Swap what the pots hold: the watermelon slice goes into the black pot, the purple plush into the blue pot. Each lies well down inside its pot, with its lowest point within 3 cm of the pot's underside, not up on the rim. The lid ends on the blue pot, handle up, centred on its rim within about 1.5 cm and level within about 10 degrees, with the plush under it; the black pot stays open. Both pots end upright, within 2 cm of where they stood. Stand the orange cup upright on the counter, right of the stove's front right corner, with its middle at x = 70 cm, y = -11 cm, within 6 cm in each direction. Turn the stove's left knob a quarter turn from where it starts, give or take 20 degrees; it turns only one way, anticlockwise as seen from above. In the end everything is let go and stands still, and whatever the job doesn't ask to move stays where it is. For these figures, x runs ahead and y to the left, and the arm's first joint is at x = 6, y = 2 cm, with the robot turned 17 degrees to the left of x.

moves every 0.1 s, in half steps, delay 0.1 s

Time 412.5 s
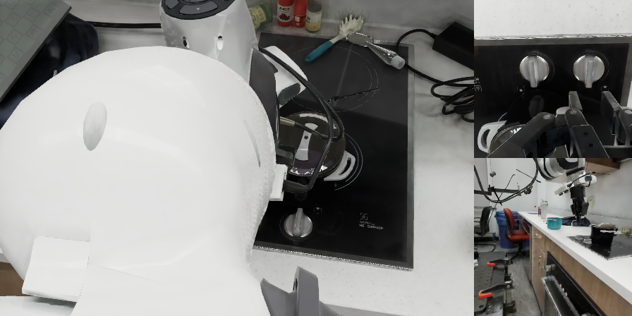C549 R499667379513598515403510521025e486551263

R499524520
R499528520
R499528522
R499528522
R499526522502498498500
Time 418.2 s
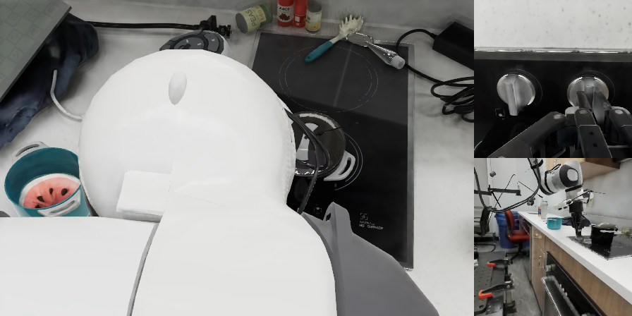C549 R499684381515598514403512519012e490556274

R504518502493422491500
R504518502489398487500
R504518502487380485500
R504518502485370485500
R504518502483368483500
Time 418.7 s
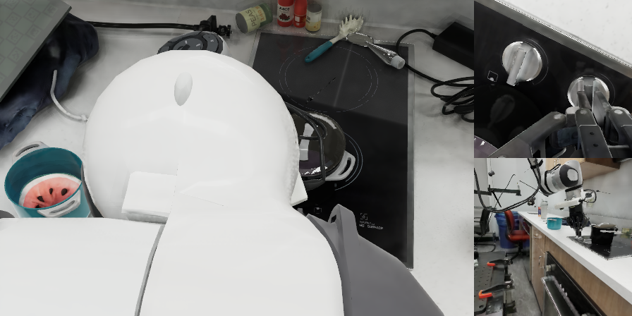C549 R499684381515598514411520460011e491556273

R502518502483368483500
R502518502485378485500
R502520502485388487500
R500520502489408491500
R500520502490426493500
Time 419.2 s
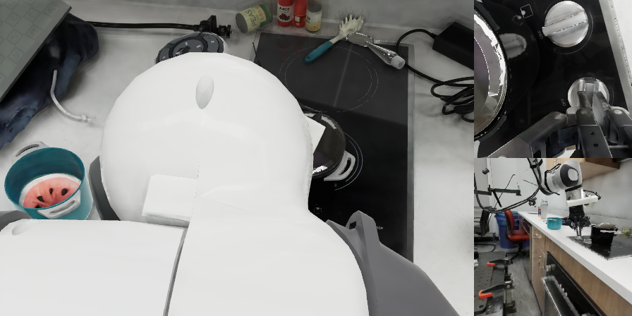C549 R499684381515598515464520409010e492556273

R500520502494452496500
R498520502496472500500
R498520500498484502500
R498520500500490504500
R498520500500494504500
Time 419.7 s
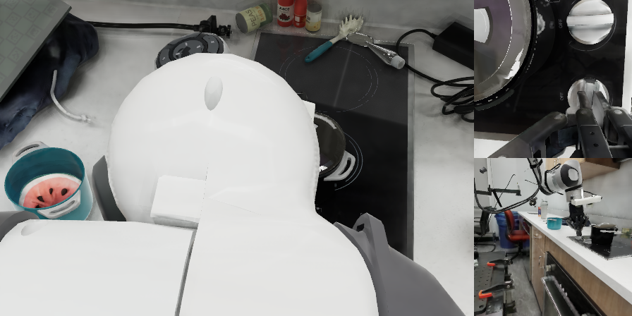C549 R499683381516598515482518403010e493556273

R498520500500494504500
R498520500
R498520500
R498520500
R498520500
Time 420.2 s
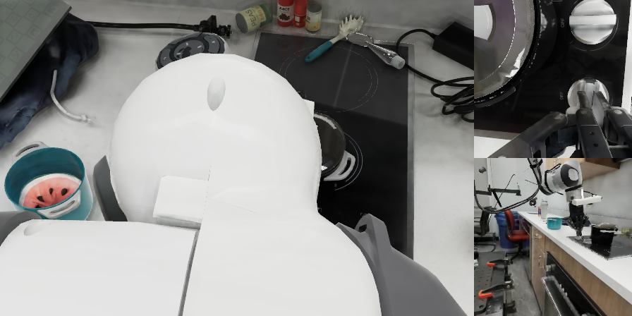C549 R499683381515598515484518403010e493556273

R498516500
R498512500
R498500500500500504527
R498486500500500504528
R496462496500500504524
R490438493500500504515
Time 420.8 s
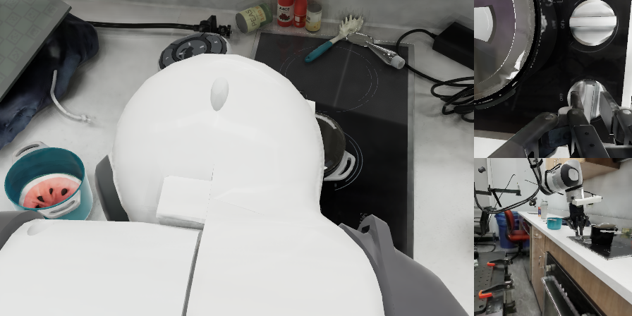C549 R500683381514598515484517403032e493555272

R491404491502510504506
R491378491504520504500
R498388496506532506500
R506406500507542509500
R514436507507550510500
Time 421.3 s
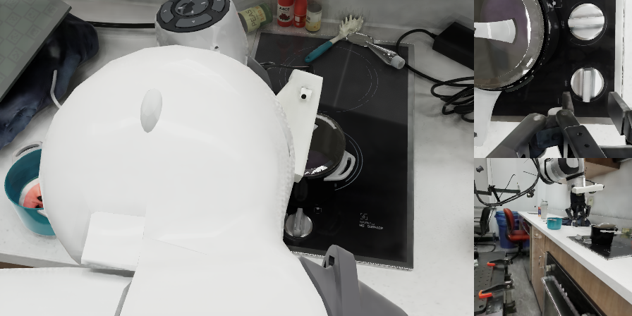C549 R499668381513598515473518406038e489553266

R517456513507554512500
R519468517507556512500
R519472521507556514500
R518476525507556514500
R518478529507558514500
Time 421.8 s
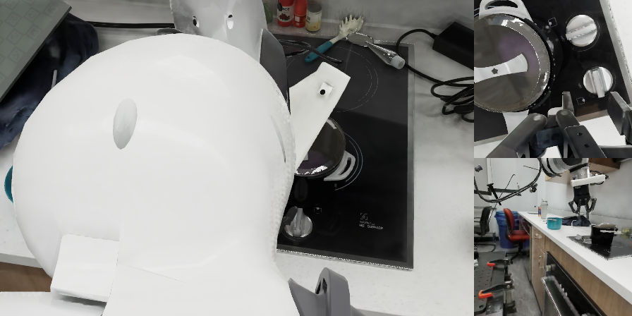C549 R504662383512598516444520420038e488552264

R518482531507558516500
R518484533509558517500
R518486535509556517500
R518486533507556516500
R518486535507556516500
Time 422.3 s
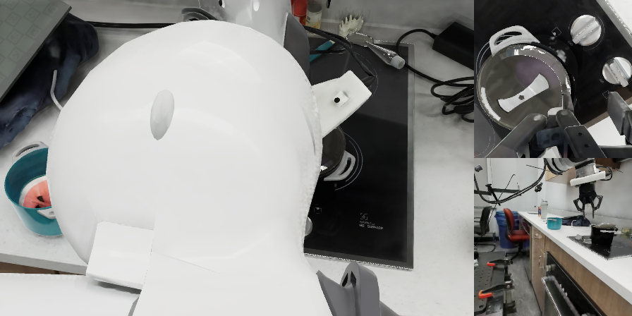C549 R509660387511598517419519444038e490553266

R516484535507556516500
R516484535507556516500
R516486535507558516500
R516486535507558516500
R514486535507556516500
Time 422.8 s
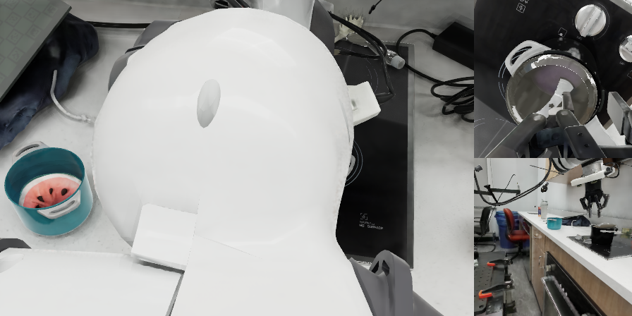C549 R514658391510598518404514475038e493554268

R514486535507556516500
R512486535507556514500
R512488535507554514500
R508488533507548514500
R506490528505542512500
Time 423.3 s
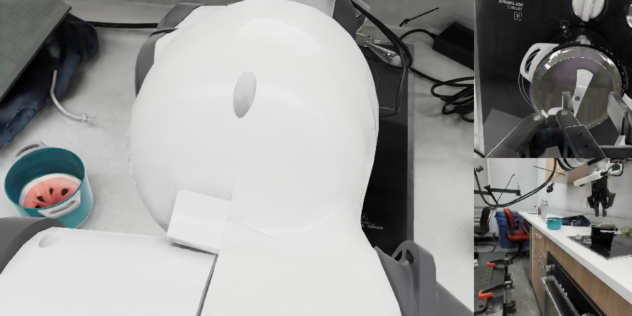C549 R519656396509598520400508506038e495555271

R504490526505536512500
R502490526503534510500
R502490524503532510500
R502490524503530510500
R499492520503522508500
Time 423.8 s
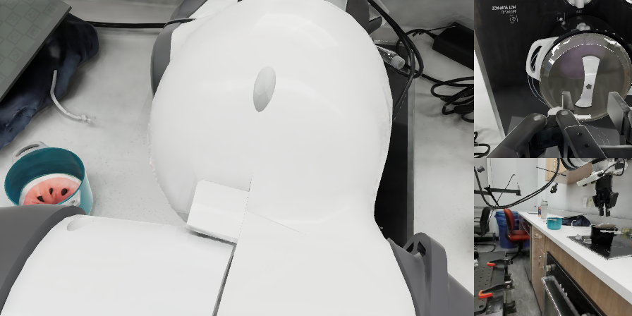C549 R521655398508597521403503525038e496556272

R495492516502516506500
R491494513500510504500
R489494511500508504500
R489494509500506504500
R491494509500506504500
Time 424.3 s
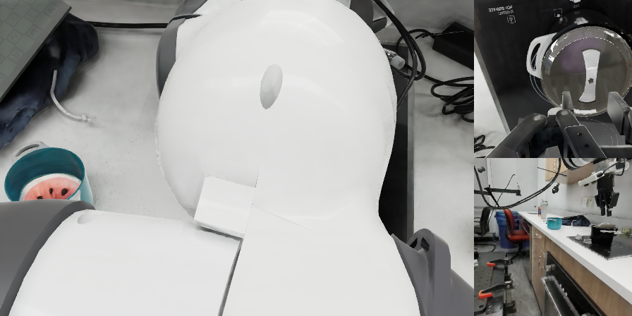C549 R522655399508597521405501530038e496557273

R491494507
R494496506
R498498504
hold
hold
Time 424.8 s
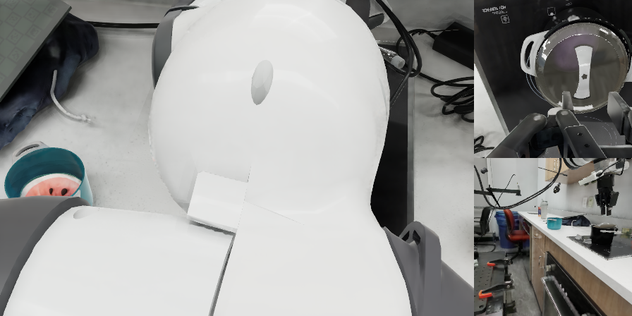C549 R521654401507597521405500532038e496557274

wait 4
R498516500
R498532500
R498532500
R498536500
R500534502
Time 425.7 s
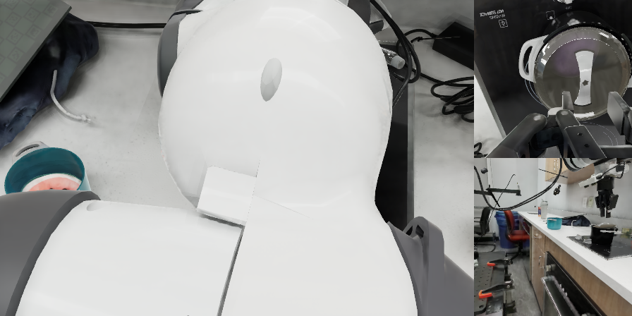C549 R520658400506598519405499532038e497558275

R502532502
R502528502504500496500
R504524500506500496500
R504522500506498494500
R504522498504498494500
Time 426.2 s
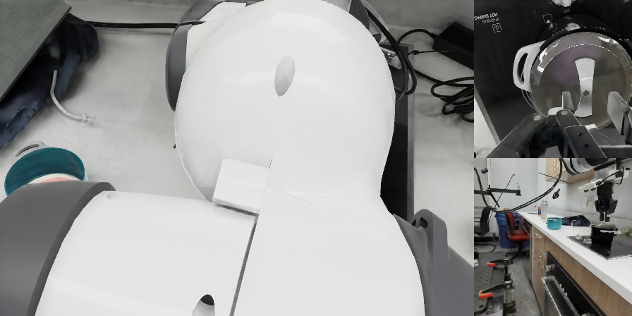C549 R520662401505598519405498532038e498559277

R504520496504498494500
R504518498504500494500
R504518496504500494500
R504514496504500494500
R504510498504498494500
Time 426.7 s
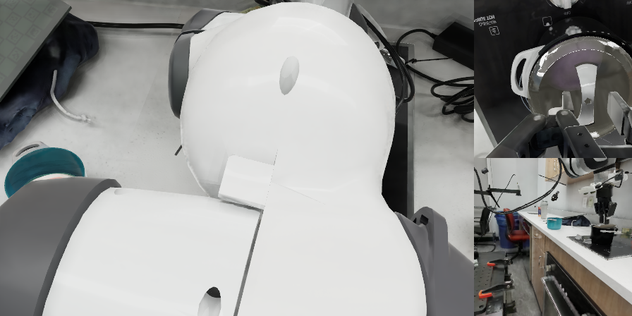C549 R520665400505598519405498532038e498560278

R504506498504498494462
R506504498506498494462
R506504498506498494465
R506504498504498494475
R504504494502500494484
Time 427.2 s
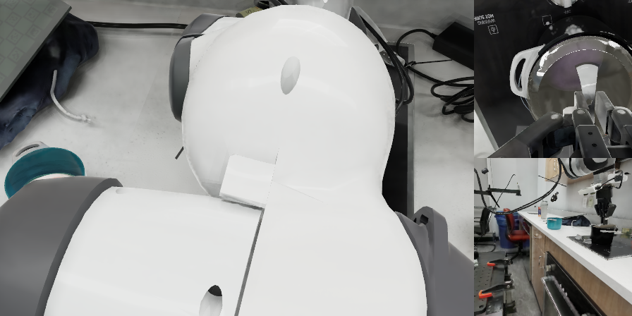C549 R520665401506598521405499532012e498560278

R503504492502500496488
R501504492500500498488
R501504492500500500488
R501504492
R501504492
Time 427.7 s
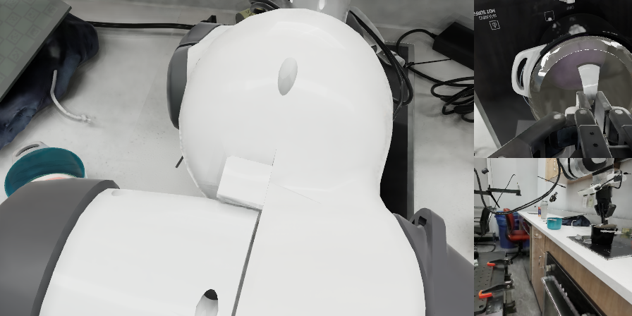C549 R520665401507597522405500531011e498559277

R501504492
R500504494
R498504494
R498504496
R498504496
R498504498
R498504498
R498504498
R498504498
R498504498
R498482496
R498462496
R486444497498506502490
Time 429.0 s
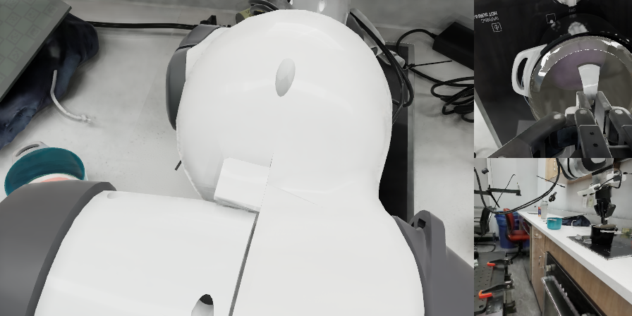C549 R521665400508597522405500531011e497559277

R474428502496510504490
R445432508494520506490
R417442519493528508490
R410456524493528510490
R406468528491530509490
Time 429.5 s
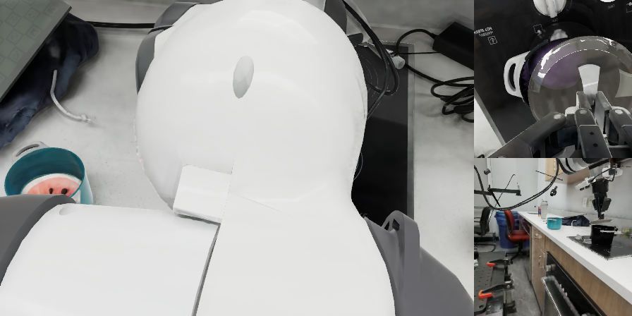C549 R512659399508598518410500543011e494557275

R410474528491534509490
R420476531491532507490
R417482537491532509490
R413484538491534509490
R421486539491532509490
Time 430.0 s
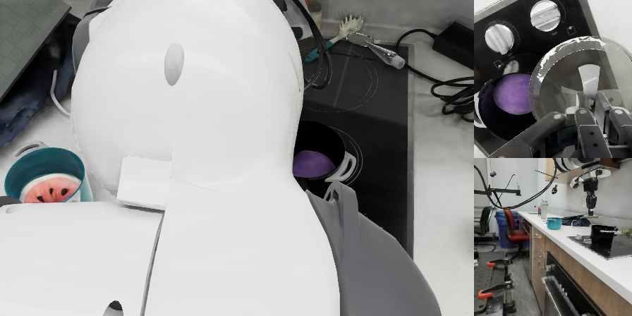C549 R495657400507599511421498561011e490558278

R415488541491532509490
R411488540489534509490
R417488539489532509490
R413494540489532509490
R409502540491534509490
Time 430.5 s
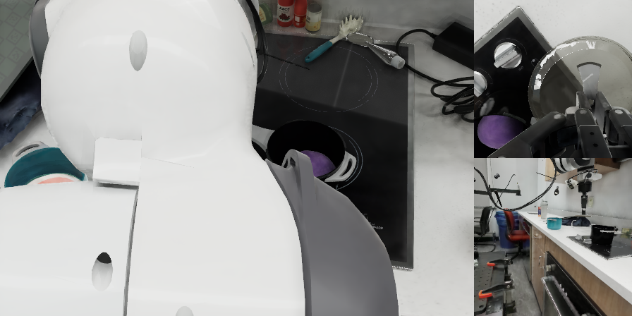C549 R480657402505600505435499576011e487561283

R413504538491532509490
R434530534493524510490
R454552531493516508490
R474556528495510508490
R484566529498506506490
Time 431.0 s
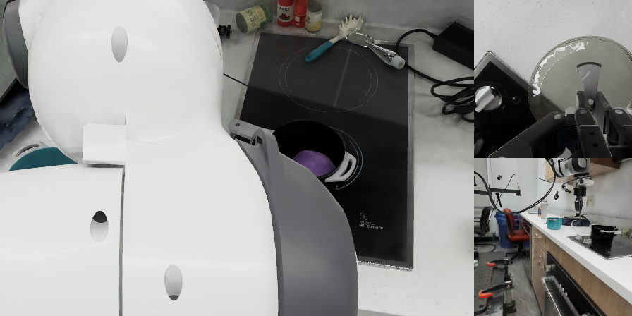C549 R470665403503600499446502584011e485566289

R488568531502504506490
R490554531
R490550527
R490542523
R491534521
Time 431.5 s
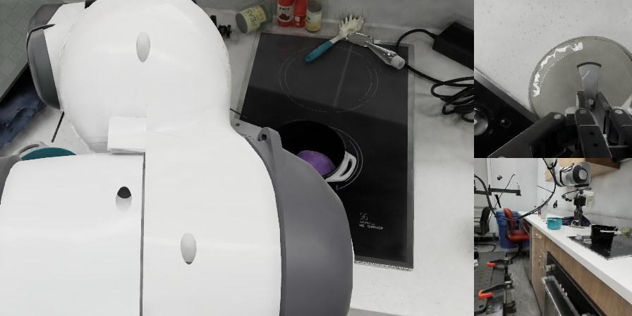C549 R469678405501600498448502585011e486570294

R491524521
R491518521
R493514522
R493512522
R493512520
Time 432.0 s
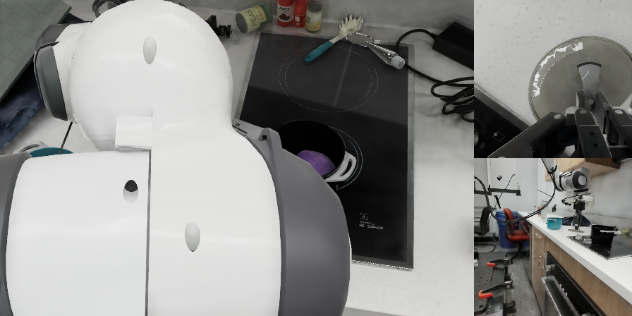C549 R469683405501600498448502585011e486572296

R493508520
R493510522
R493510522
R493506522
R493504520
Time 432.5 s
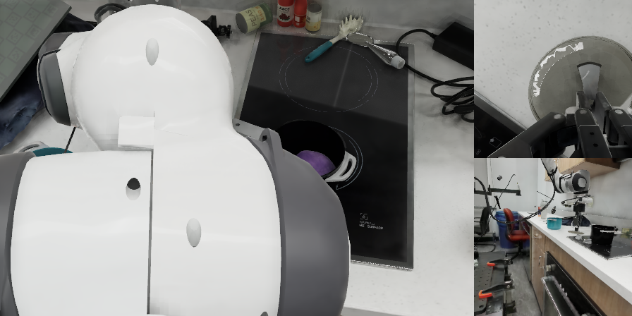C549 R469685405501600499448501585011e486573296

R493504520
R493504520
R493504520
R493504520
R493504518
R495504514
R495504512
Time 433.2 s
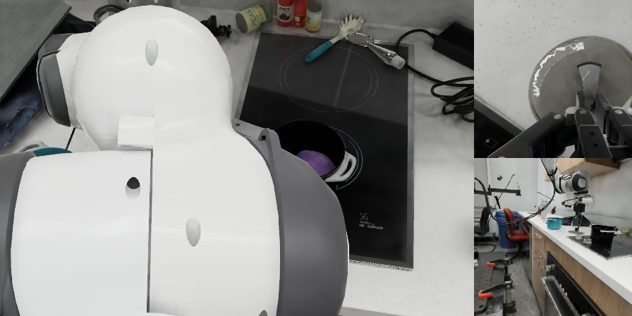C549 R468686406500600500448500585011e486573297

R497502508
R500502504
hold
hold
hold
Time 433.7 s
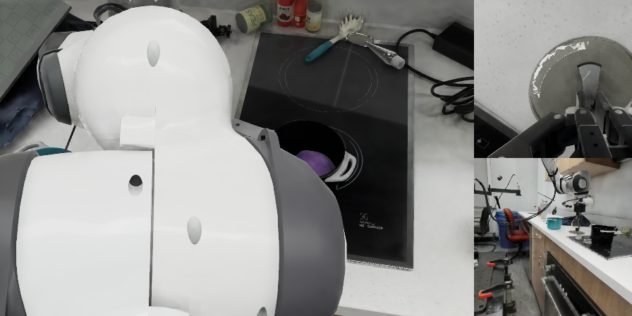C549 R468686408500600501448499585011e486574298

R502500496
R502500496
R502500496
R502500496
R502500496
R502500496
R502500496
R502500496
R500500496
R502500496
R500500496
hold
R500500496498500500526
R500500496498500500526
R500500498498500500526
R498494506502500500517
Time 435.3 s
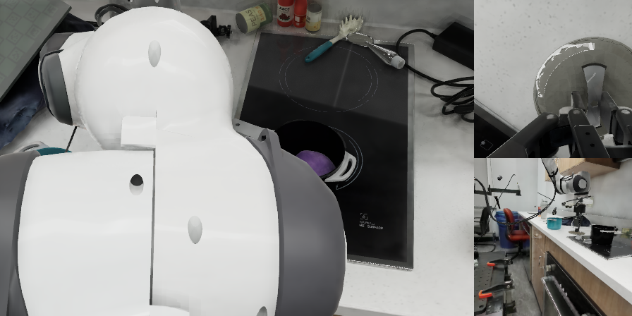C549 R469687406500600499448501585030e486574298

R496494506504498500508
R495492508
R495492508
R495492508
R497492508
R500492506
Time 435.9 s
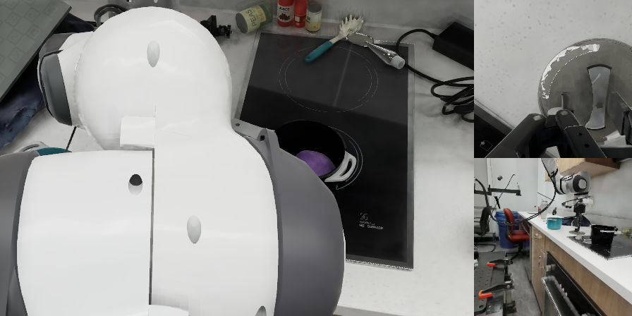C549 R468687407500600499448501585038e486574298

R500494502
R500496500
R502472498
R502446496
R500410496
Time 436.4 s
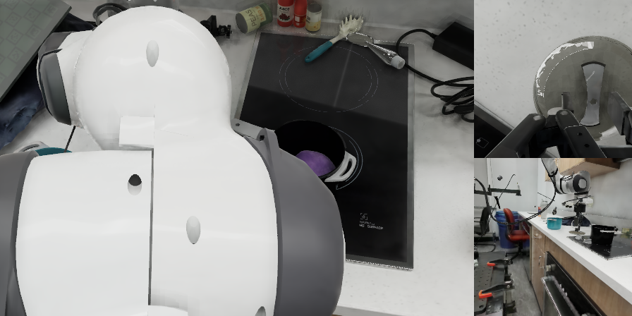C549 R468684408500600502448499585038e486573297

R501384490
R513376483494506502528
R527378480494512504528
R552416475494522506525
R576452473494530506516
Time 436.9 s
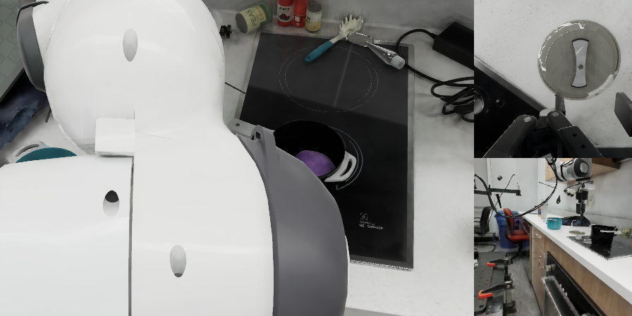C549 R472663409502600503451498587059e486568292

R586480470494536506506
R590498468494540506500
R589504464494542506500
R581504463494540506500
R581502461494540506500
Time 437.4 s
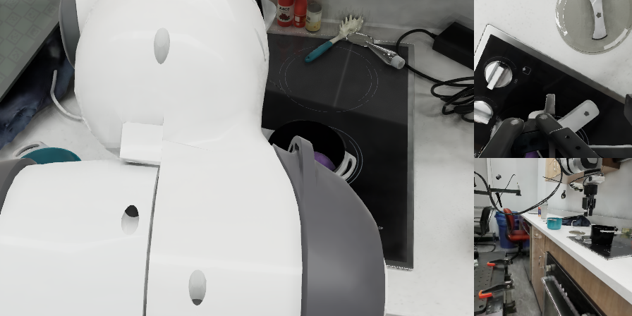C549 R490660407502600502471499596066e489566289

R581500461496540506500
R577500463496540506500
R577500463496540506500
R568502464498538506500
R558502468498534506500
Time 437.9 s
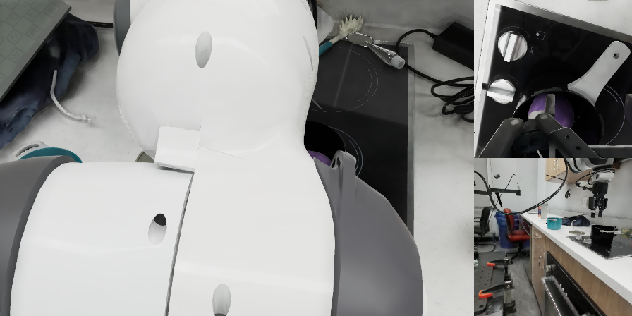C549 R508660404503600501493499600066e493565287

R546502469498528506500
R528502474498522506500
R520502477498518506500
R515502479498516506500
R513502479498516506500
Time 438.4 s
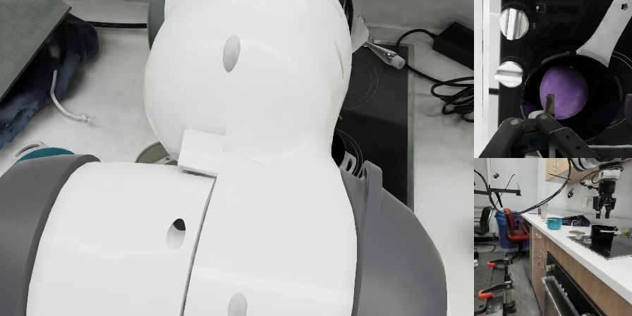C549 R516660402503600501505499600066e495565286

R513502479498514506500
R511502481498514506500
R511502481498514506500
R509502483498514506500
R505502482498512506500
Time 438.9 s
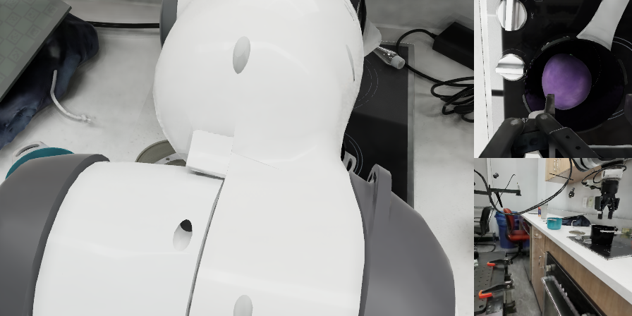C549 R520660401503600501511499599066e495565286

R501502484498508506500
R495502486497506508500
R493502486497506508500
R493502486498506506500
R493502486498504506500
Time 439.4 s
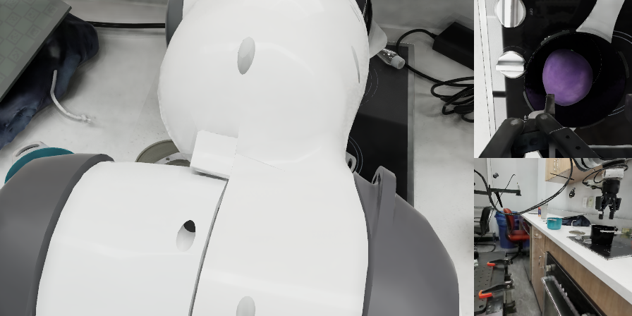C549 R521660401503600501513499599066e496565286

R493502486498504506500
R495500488
R497498490
R496498494
R496498496
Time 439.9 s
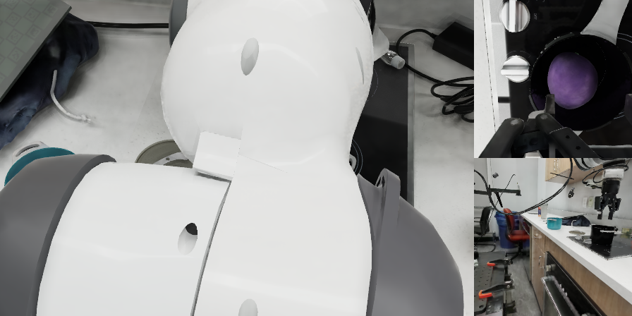C549 R520661400500600500515500599066e496564286

R498500500
hold
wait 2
R502524502
R508546501
R510566501
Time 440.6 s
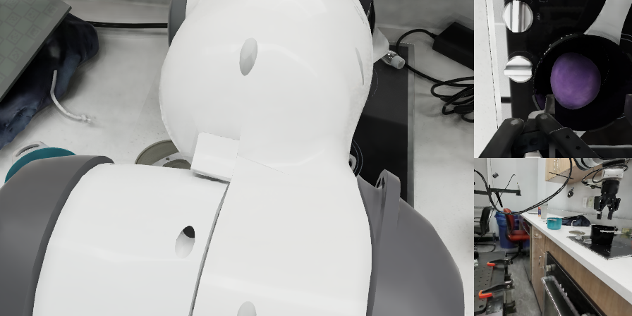C549 R520662398500600499515501599066e496564286

R512576507
R511562511
R511556515
R511548517
R509542519506498496500
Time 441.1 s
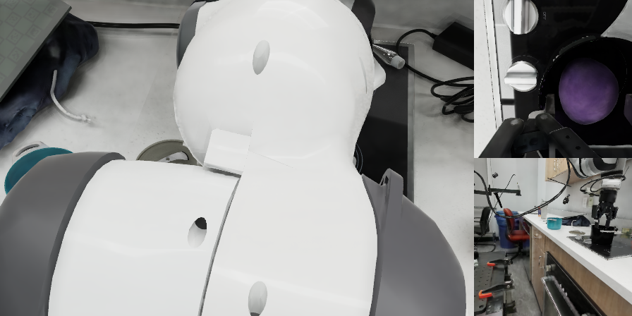C549 R520672397499600498515503599066e497566287

R509540519
R511538517
R511536517
R511532517
R511528517
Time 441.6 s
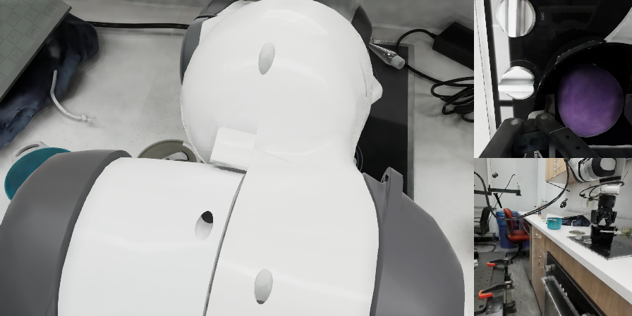C549 R520677397499600498515502599066e497567288

R511528515
R511528515
R511524515
R511520515502498496460
R513516515502498496460
